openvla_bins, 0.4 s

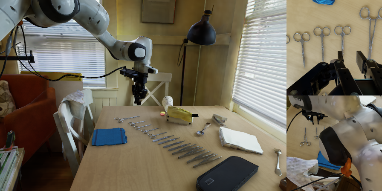R -30 38 995, -11 97 22, -51 -25 82, 25. Camera 432, 3 -96 -27

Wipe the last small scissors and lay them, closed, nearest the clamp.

done
